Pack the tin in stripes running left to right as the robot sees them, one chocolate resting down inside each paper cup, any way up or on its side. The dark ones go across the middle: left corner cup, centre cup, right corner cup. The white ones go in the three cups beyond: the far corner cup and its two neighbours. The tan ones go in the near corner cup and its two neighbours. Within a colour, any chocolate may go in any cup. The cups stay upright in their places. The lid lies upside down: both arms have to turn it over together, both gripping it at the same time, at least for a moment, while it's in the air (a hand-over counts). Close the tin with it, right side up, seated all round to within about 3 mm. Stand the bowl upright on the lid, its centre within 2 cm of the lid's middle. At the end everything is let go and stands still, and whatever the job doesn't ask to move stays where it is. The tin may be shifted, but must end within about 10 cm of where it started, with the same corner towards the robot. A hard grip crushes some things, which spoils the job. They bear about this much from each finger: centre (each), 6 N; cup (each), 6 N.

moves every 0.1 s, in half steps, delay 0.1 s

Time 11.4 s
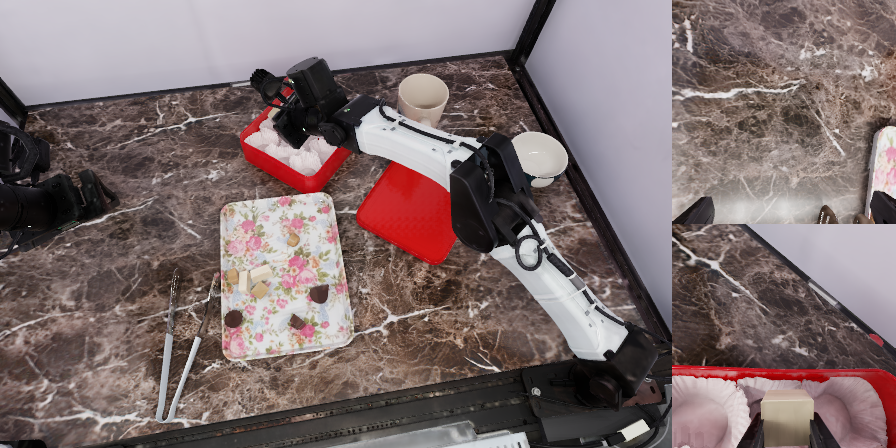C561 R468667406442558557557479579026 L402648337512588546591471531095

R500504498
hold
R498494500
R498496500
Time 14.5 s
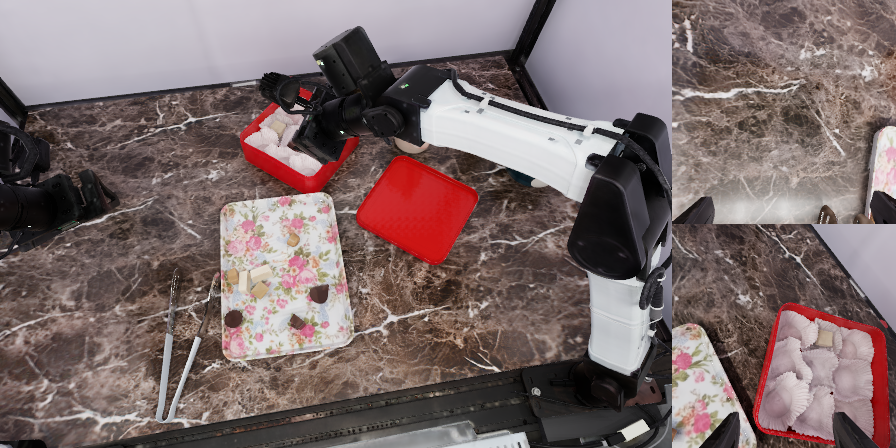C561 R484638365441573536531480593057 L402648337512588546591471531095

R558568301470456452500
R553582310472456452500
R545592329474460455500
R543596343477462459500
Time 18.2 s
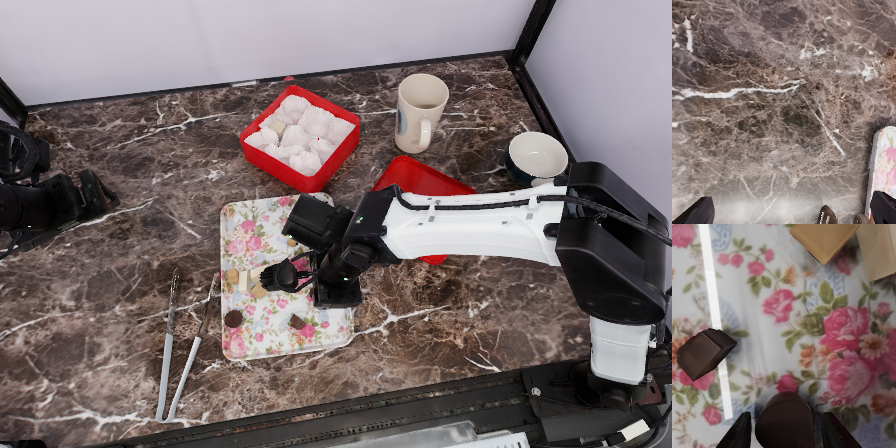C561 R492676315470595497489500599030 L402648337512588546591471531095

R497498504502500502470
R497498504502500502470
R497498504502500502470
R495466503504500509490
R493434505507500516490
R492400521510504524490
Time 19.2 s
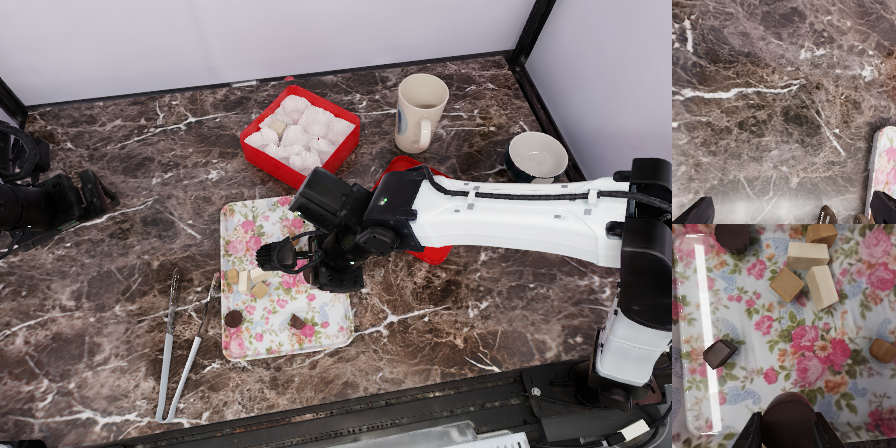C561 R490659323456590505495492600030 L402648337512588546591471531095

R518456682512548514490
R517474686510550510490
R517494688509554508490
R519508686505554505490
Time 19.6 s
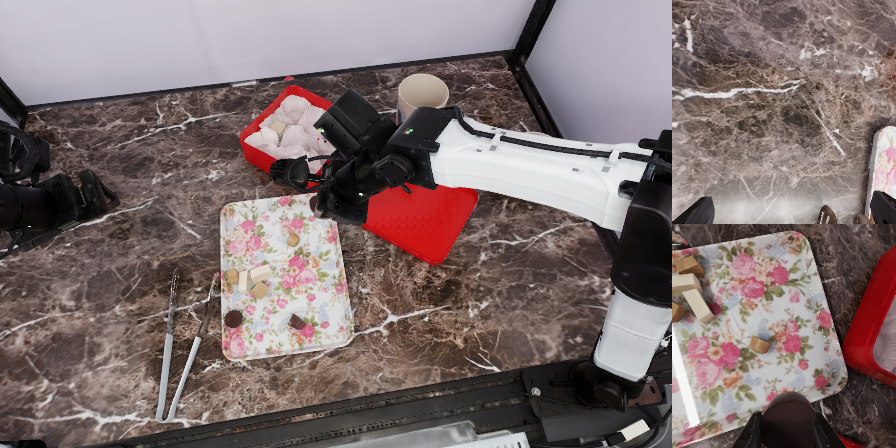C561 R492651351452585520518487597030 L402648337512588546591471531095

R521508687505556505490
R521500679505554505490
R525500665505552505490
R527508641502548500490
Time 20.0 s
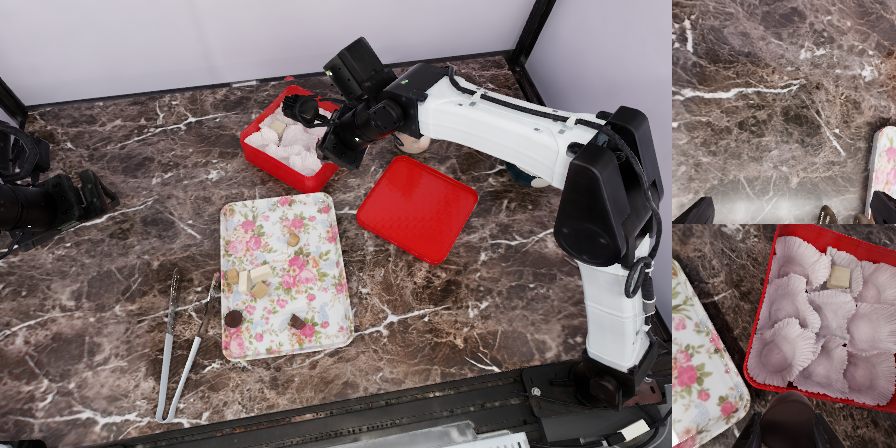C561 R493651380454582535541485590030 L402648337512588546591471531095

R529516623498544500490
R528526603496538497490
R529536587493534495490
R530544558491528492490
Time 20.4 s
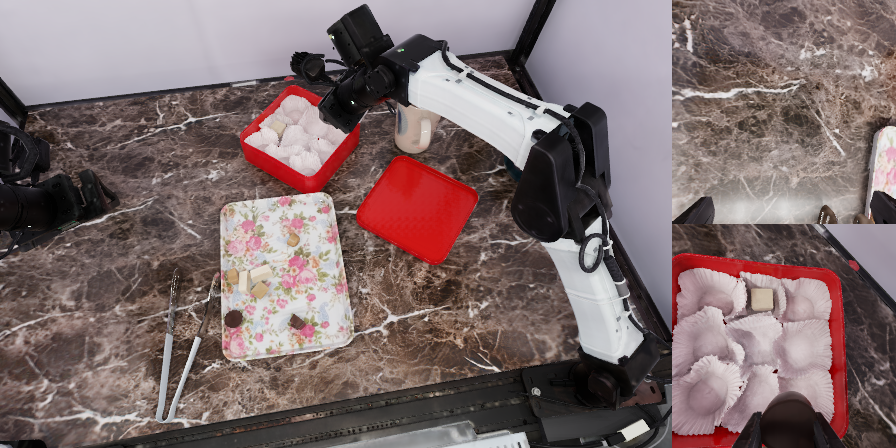C561 R494652398458580543556485582030 L402648337512588546591471531095

R526550537490522490490
R526544515492516490490
R521528506493512493490
R519516506497512495490
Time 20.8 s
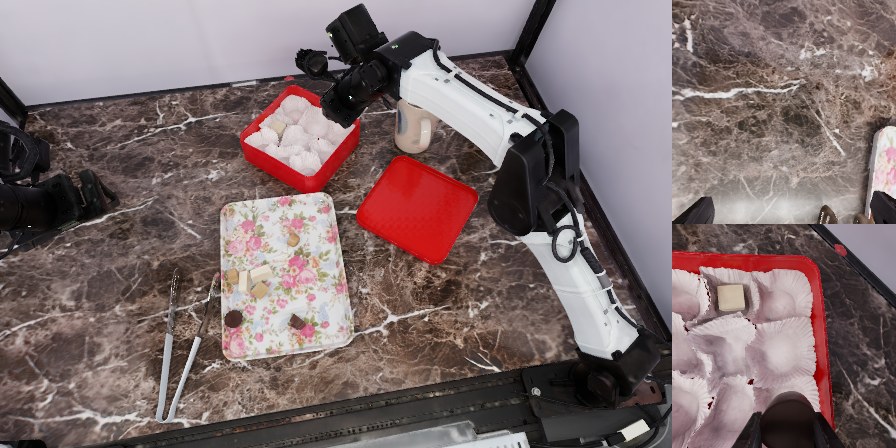C561 R495657401462582543559486580030 L402648337512588546591471531095

R517510507498510498490
R517510507498510498490
R515510507498510498490
R515510507498510498490
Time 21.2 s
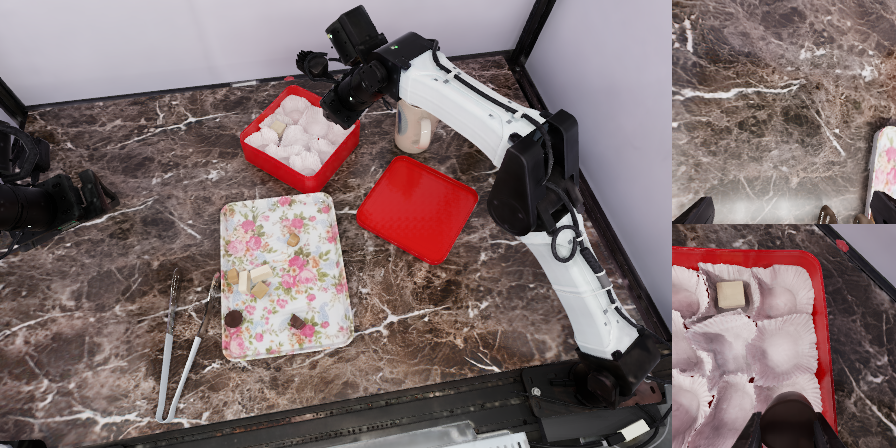C561 R496657401463583542560486579030 L402648337512588546591471531095

R513506506498508498490
R509504504
R504502501
hold
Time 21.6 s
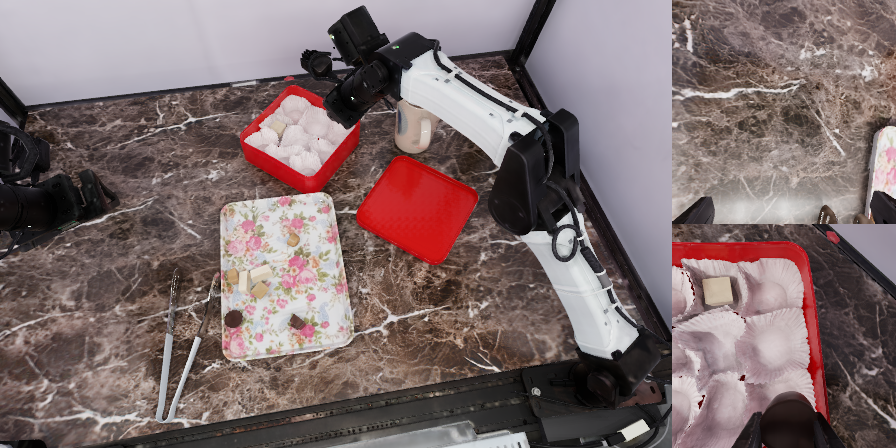C561 R497658402465583544563486576030 L402648337512588546591471531095

hold
R496502497
hold
R496500499
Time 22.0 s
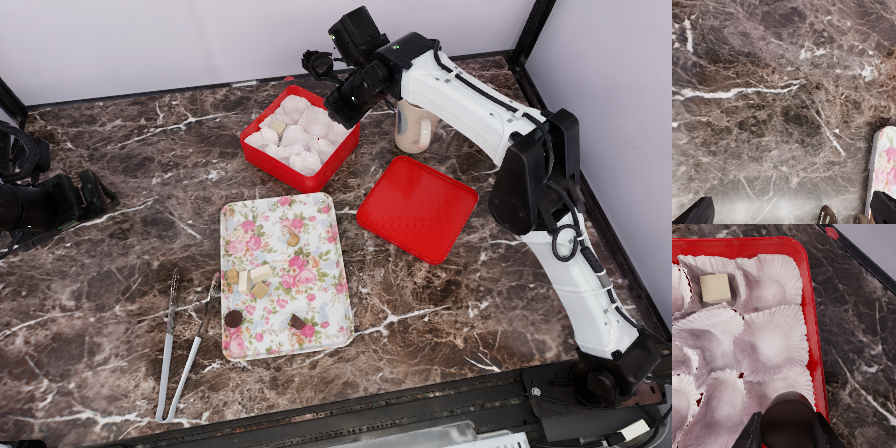C561 R498658402466584543563486576030 L402648337512588546591471531095

R496500499
R496500501
R496498501
R496498501
hold
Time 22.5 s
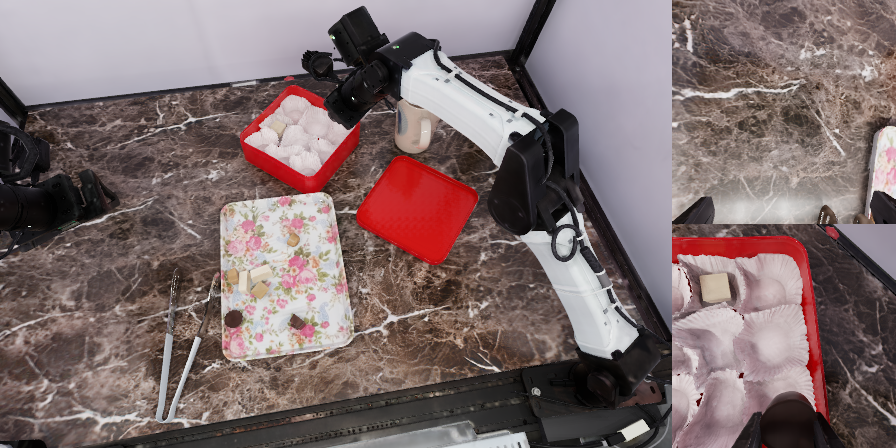C561 R498658402466583543563486576030 L402648337512588546591471531095

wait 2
R502516500498500498490
R504530499497500495490
R504544499495500495490
R502554498493498495490
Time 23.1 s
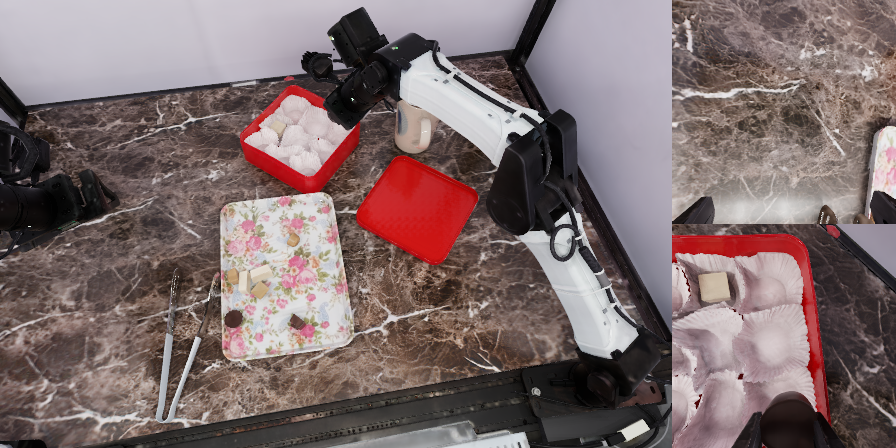C561 R498660402467584542563486576030 L402648337512588546591471531095

R503550496493498495490
R501546496495498495490
R500528498
R500512500
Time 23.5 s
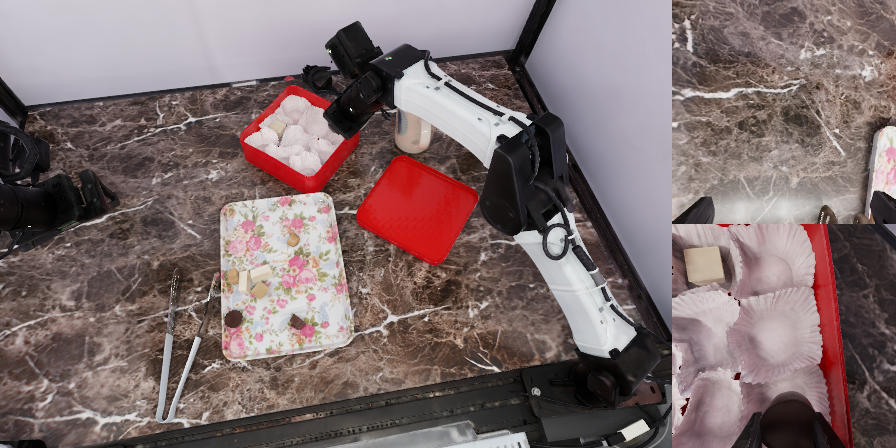C561 R498667402469586540563487577030 L402648337512588546591471531095

R500506500
R500506502
R500506500
R500506500
R500506500
R500506500
R500506500
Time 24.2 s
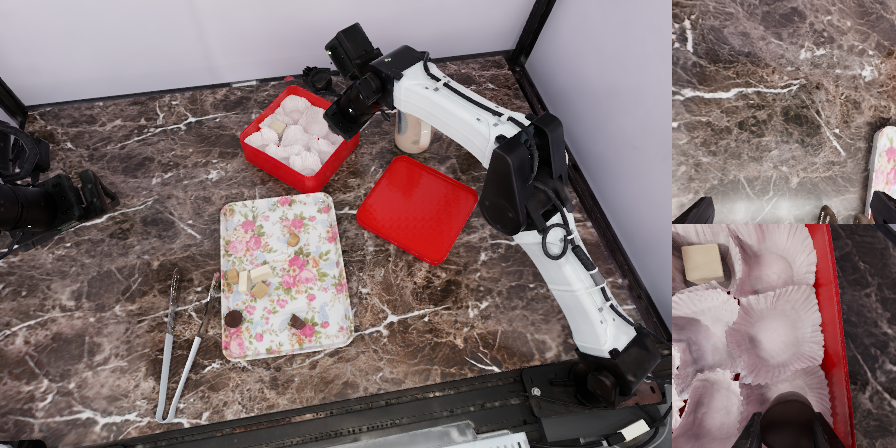C561 R498667402469586539563487577030 L402648337512588546591471531095

hold
hold
hold
hold
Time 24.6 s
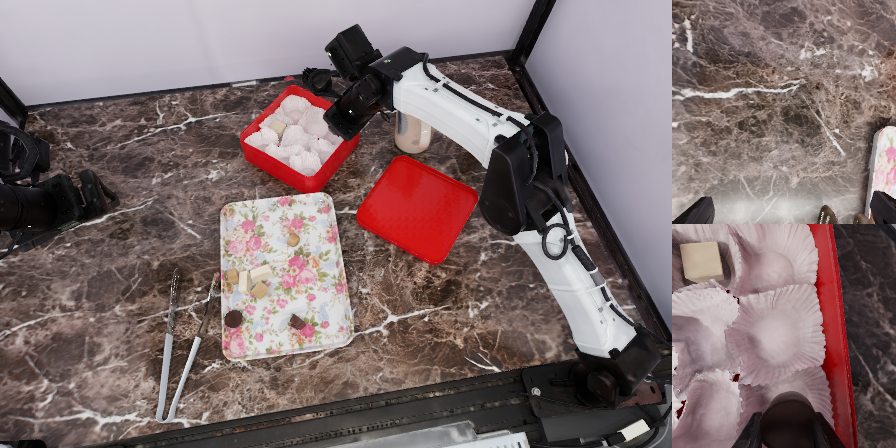C561 R498668402469586540562487577030 L402648337512588546591471531095

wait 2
R502500500500500500514
R502500500500500500508
R500498500500500500507
hold
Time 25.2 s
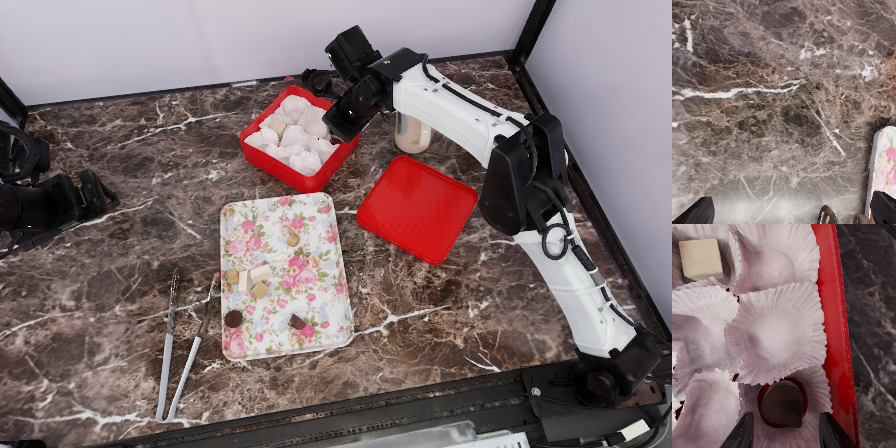C561 R498668402469587539562487577038 L402648337512588546591471531095

R500496500
R500496500
R500496500
R496462499505500505500
R492430497509500508500
R489402494512500510500
R487374494518502515500
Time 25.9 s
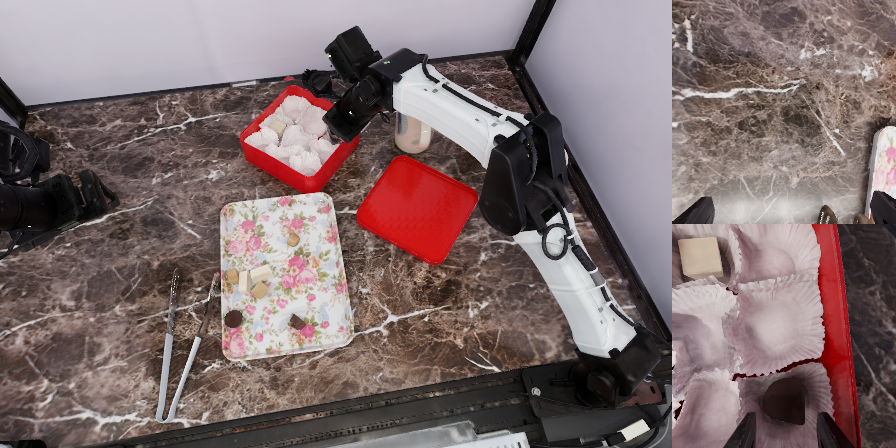C561 R498668402469586540562487577038 L402648337512588546591471531095

R476366465516496513500
R463370432512488512500
R444400384505478505500
R430432345498470500500
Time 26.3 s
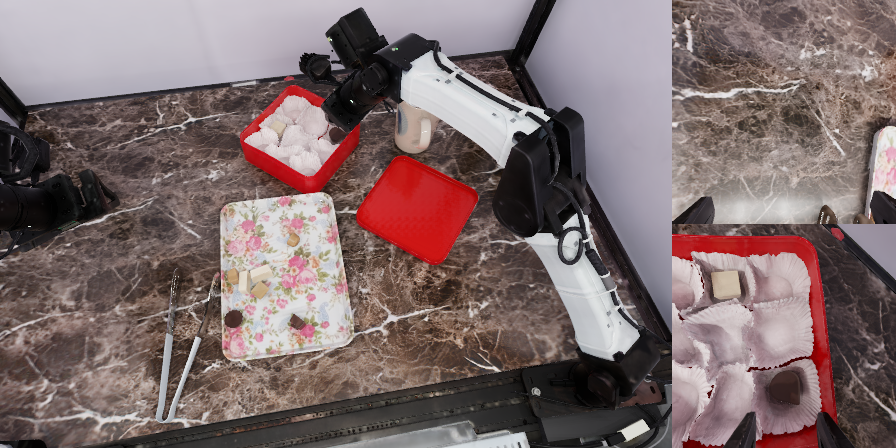C561 R495654396465583543560485579038 L402648337512588546591471531095

R426460324493466495518
R430472317491464492518
R437480318489464492512
R446484317488464490500
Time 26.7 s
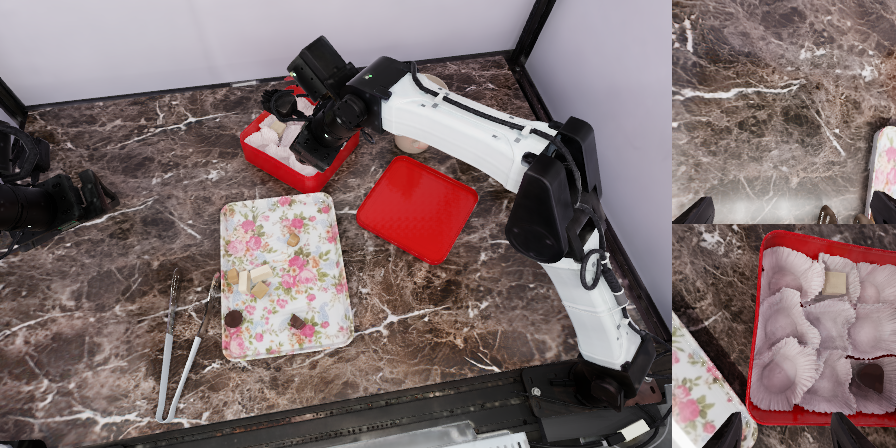C561 R482653368462587531543486589055 L402648337512588546591471531095

R450488318486464489500
R450494316486464489500
R452504315484464487500
R456510315482466487500
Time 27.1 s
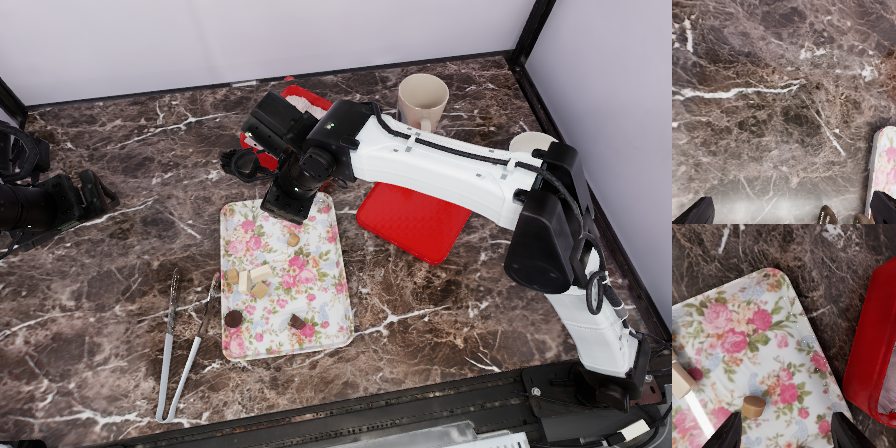C561 R472656342462591520523489597055 L402648337512588546591471531095

R462518330482468487500
R461526345482472487500
R463540369484478487500
R468552384484482485500
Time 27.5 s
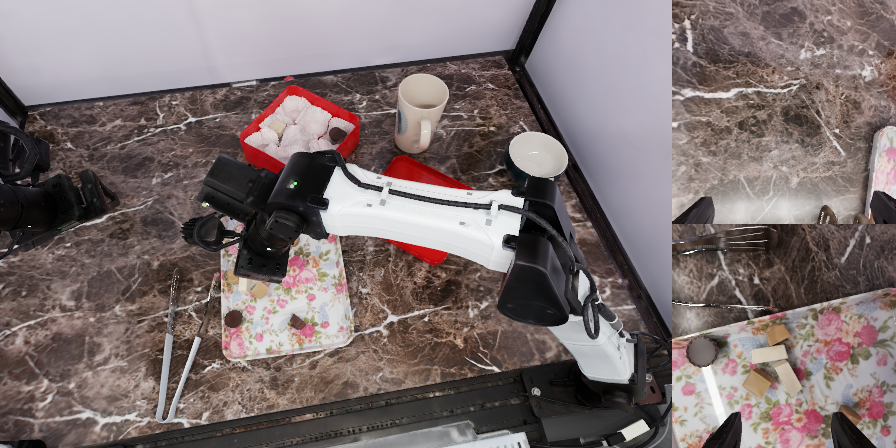C561 R464657318463593509505492600055 L402648337512588546591471531095

R476556408484488487500
R481552425486490489500
R487546451489496492500
R489542470491500494500
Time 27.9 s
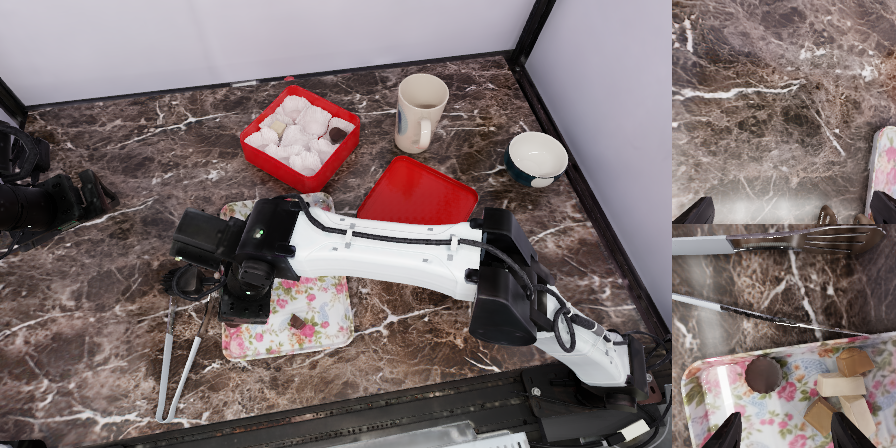C561 R460667307468595503497496600055 L402648337512588546591471531095

R487540479492502497500
R485538483494502499500
R480534484494502501500
R479532484495502503500
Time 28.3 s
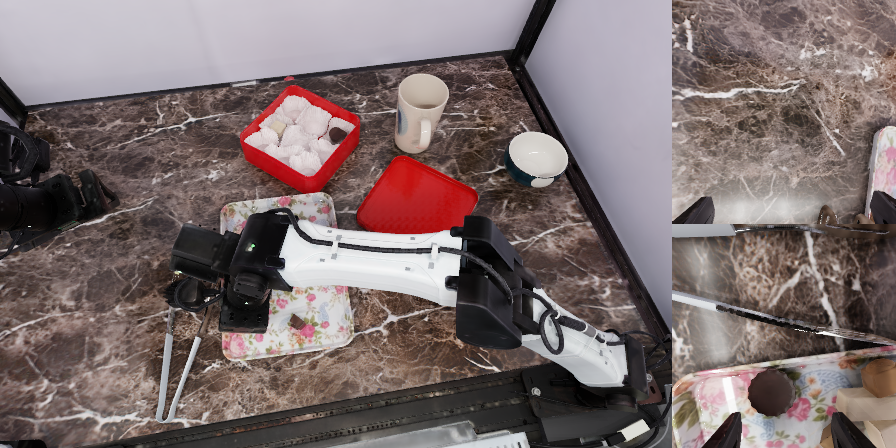C561 R459673306471596502497497600055 L402648337512588546591471531095

R480518484495502503500
R485508483495502503500
R489502482495502503500
R491498484495502503500
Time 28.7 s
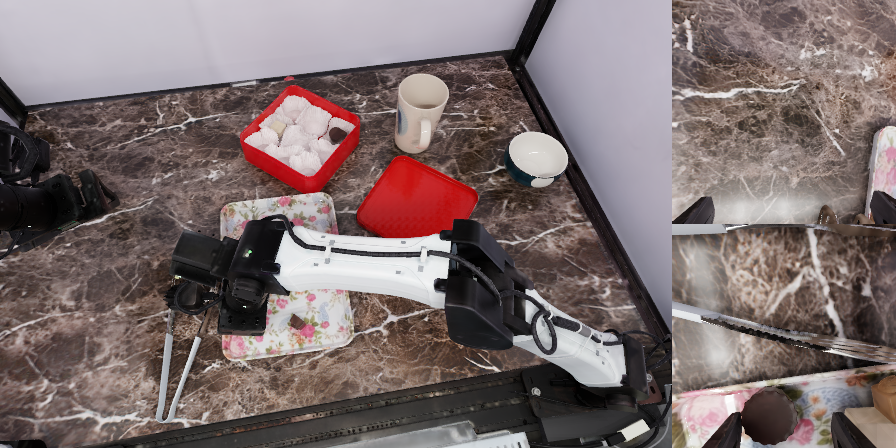C561 R458676306470595502497497600055 L402648337512588546591471531095

R493498482495502503500
R495500483
R497500483
R500502488
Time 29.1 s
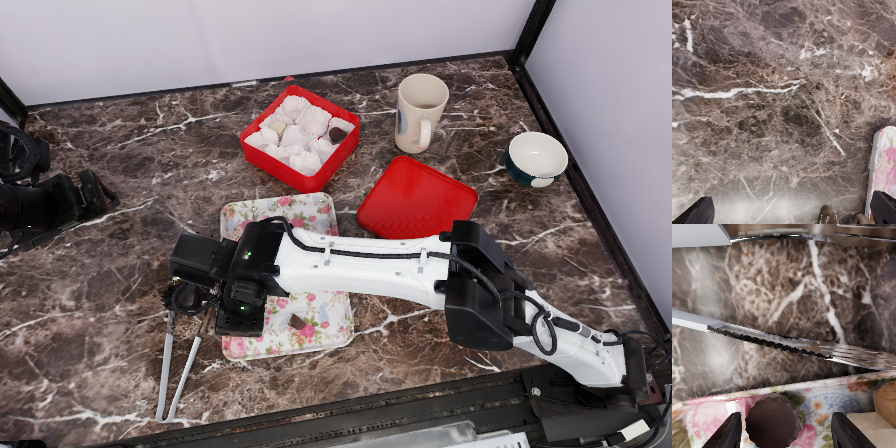C561 R457675305469595501498498600055 L402648337512588546591471531095

R501502494
hold
R504502503
R504502503
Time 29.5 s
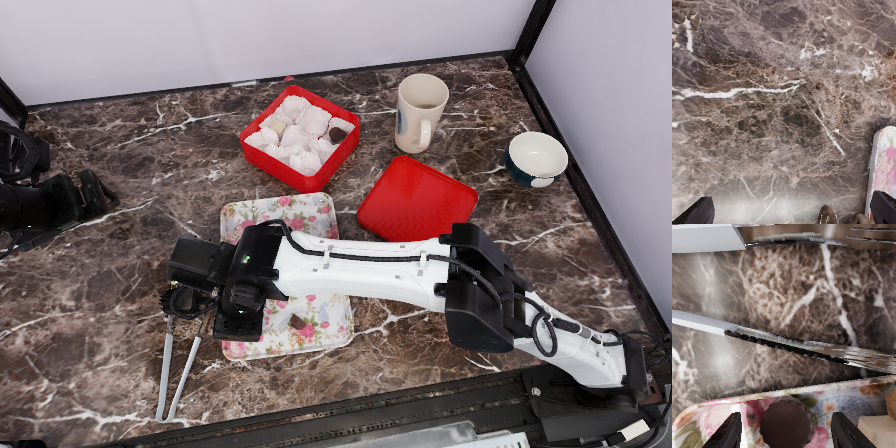C561 R456675304468595500498499600055 L402648337512588546591471531095

R504502503
R504502503
hold
hold
R499498504
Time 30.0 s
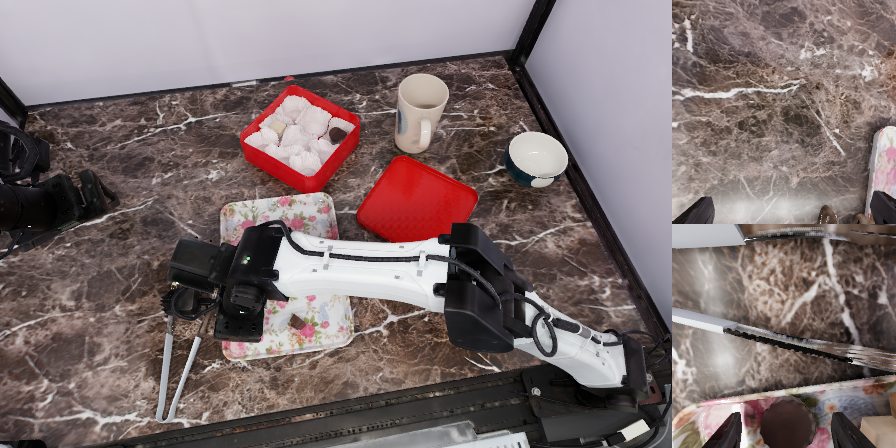C561 R457676304469595500498499600055 L402648337512588546591471531095

R499496504
R499496504
R499496504500500500460
R500496502500500500460
R498496502500498500460
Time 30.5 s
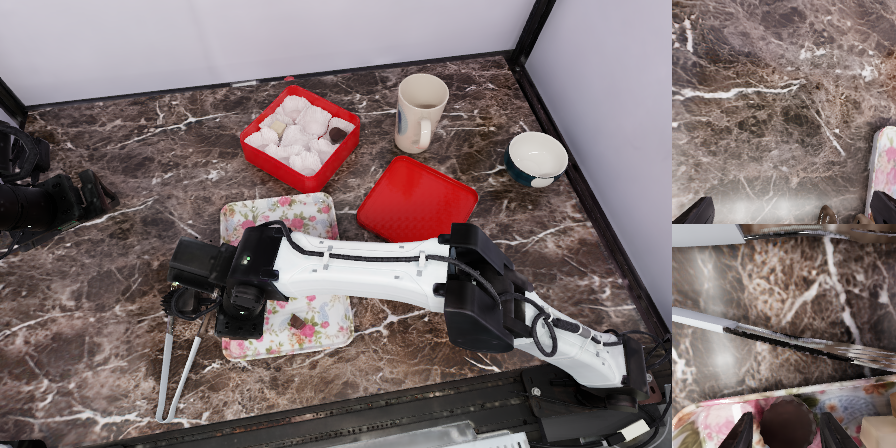C561 R457676304469595500498499600029 L402648337512588546591471531095

R498496500500498500472
R498496500500498500472
R498498500500500500472
R498472500501500504490
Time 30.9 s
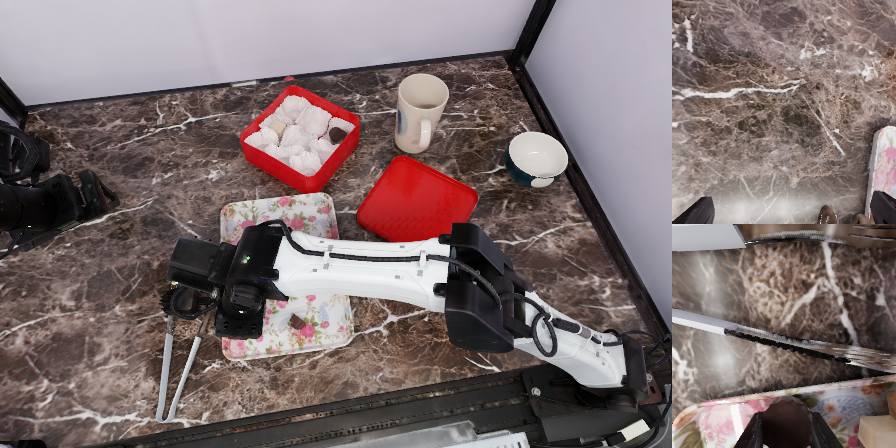C561 R456675304468595500498499600029 L402648337512588546591471531095

R496444497502500511490
R494414511503504519490
R491384525503508527490
R492368566503520539490
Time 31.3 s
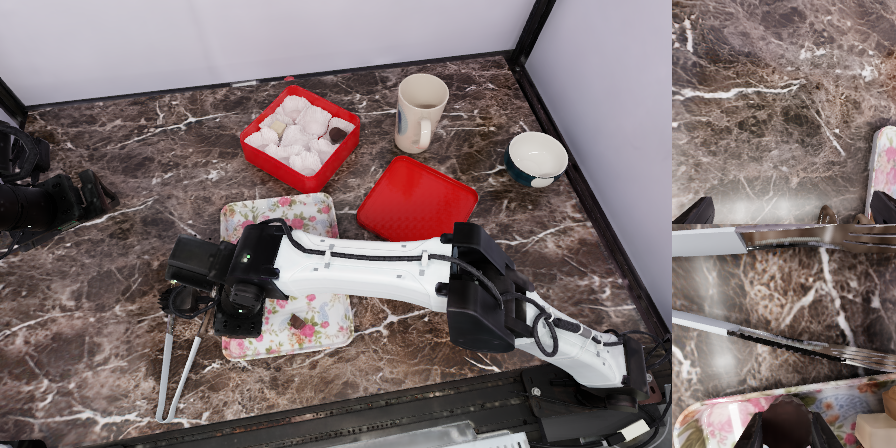C561 R457672304467594500498499600029 L402648337512588546591471531095

R489368604502532547490
R494396647497548552490
R491424673494558554490
R492448677492564553490
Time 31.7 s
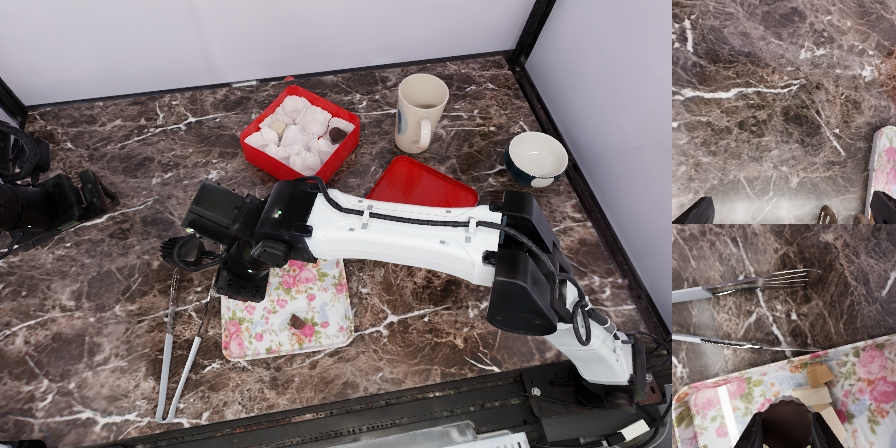C561 R458659322451587508516500599029 L402648337512588546591471531095

R489454675492564553490
R483446672494566558490
R483438674493566560490
R485444674493566560490
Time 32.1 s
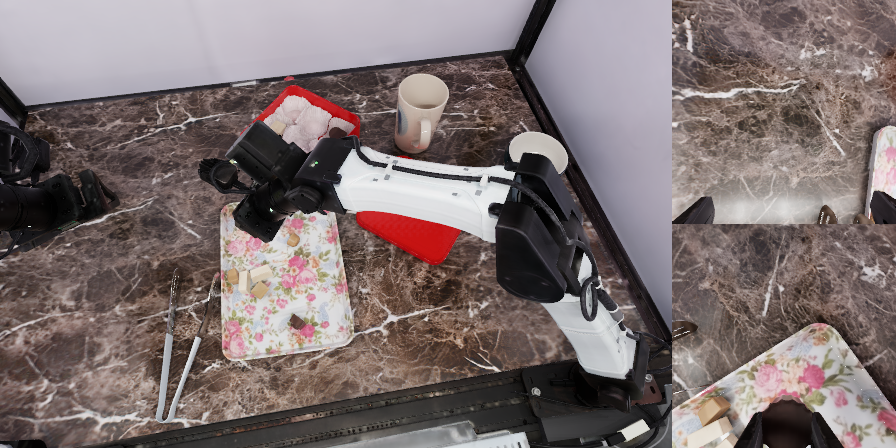C561 R459657349440576523546510588029 L402648337512588546591471531095

R491458673492566555490
R491474663493560550490
R490484657492558545490
R491484641494552542490
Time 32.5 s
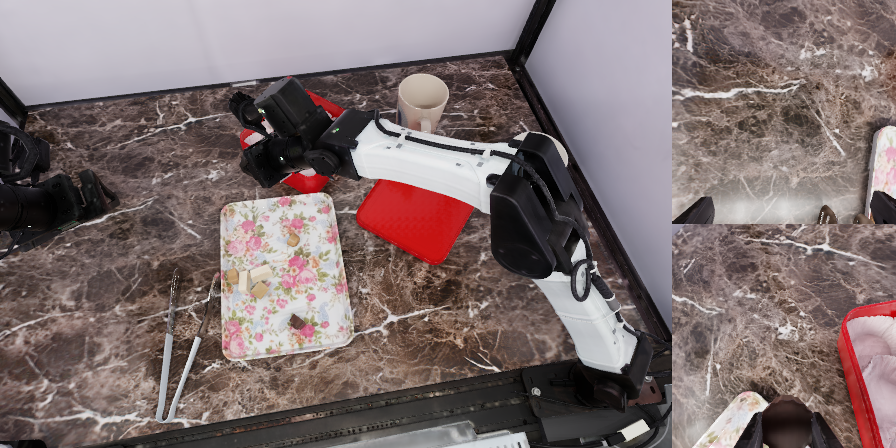C561 R460655373434565537566526571029 L402648337512588546591471531095

R493480629495548538490
R497484609498542532490
R499492595497536526490
R500506569499528518490
